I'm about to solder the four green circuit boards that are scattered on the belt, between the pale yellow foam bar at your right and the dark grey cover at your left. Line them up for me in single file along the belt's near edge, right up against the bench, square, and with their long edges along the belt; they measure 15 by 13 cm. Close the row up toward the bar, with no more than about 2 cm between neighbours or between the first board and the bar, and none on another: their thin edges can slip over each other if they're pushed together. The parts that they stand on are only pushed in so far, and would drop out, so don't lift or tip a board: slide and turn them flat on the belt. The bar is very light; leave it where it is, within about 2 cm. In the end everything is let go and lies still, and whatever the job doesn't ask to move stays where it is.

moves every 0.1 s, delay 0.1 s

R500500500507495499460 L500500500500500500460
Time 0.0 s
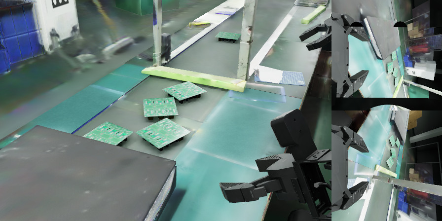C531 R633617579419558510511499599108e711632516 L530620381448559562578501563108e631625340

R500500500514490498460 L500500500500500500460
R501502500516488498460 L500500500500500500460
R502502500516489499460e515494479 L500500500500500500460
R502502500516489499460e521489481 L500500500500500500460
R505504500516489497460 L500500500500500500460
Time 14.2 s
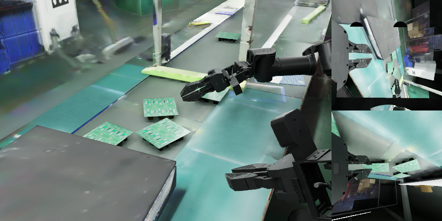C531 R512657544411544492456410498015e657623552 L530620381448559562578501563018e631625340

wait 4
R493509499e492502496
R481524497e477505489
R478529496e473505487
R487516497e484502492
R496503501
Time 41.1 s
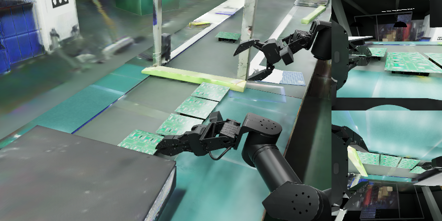C531 R564631551421557521445418515108e699603560 L490665469415542532539591483005e578637373

L516503495498500500495
L516503495497500500495
L515503495
L516503495498501499495
L516503494
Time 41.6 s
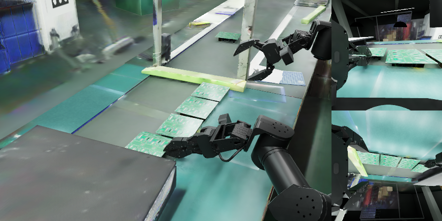C531 R564631551421557521445418515108e699603560 L497665466415542531538590480005e580637370

L516504494
L516504494
L516503494
L515503494
L512503496
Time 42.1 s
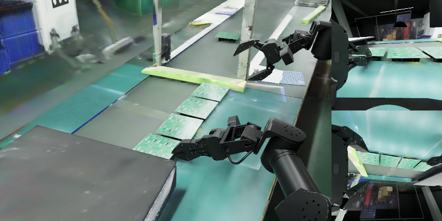C531 R564631551421557521445418515108e699603560 L503665463415542531538590479005e582637366

L508503497
L506503499
L504503499499501500495
L503503499499501500514
L503503500500501499511
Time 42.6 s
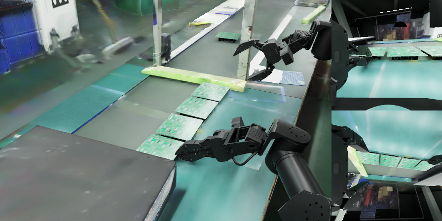C531 R564631551421557521445418515108e699603560 L506665461415542531537590479006e583637365

L507502499500500499509
L509498497
L512496496
L512492496
L509478497
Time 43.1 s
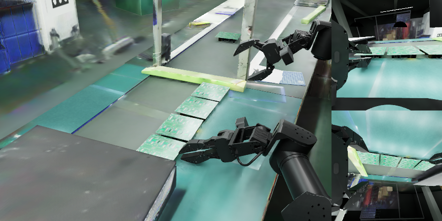C531 R564631551421557521445418515108e699603560 L509665460415543531538590478015e584635362

L507466498
L502458493500506497540
L501459487500512494540
L497451481500513495540
L499450482500513495540
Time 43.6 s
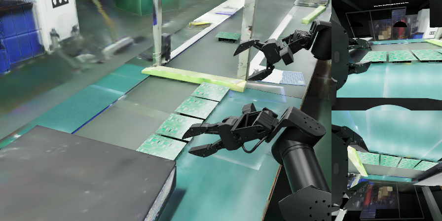C531 R564631551421557521445418515108e699603560 L512650456423551539543586472048e578624352

L499451483500513495540
L498450482500513496540
L496466489500507499528
L498482496500503501516e502482492
L500494500500501501506
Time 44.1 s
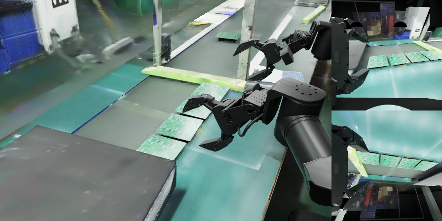C531 R564631551421557521445418515108e699603560 L512633448436557551545582464104e574596335

hold
hold
hold
hold
hold
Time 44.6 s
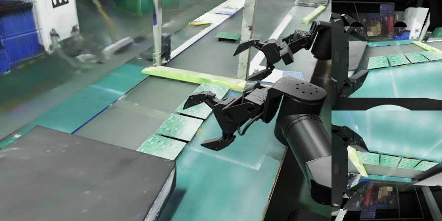C531 R564631551421557521445418515108e699603560 L512632448436557551544582464108e574596334

hold
hold
hold
hold
hold
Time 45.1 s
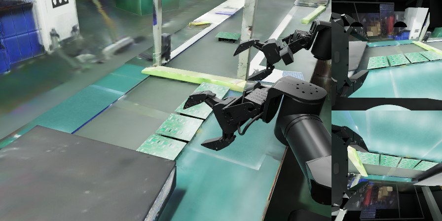C531 R564631551421557521445418515108e699603560 L512632448436557551544582464108e574596334

hold
hold
hold
hold
hold
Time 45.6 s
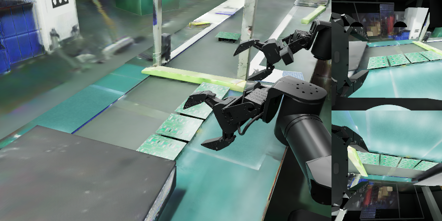C531 R564631551421557521445418515108e699603560 L512632448436557551544582464108e574596334

done
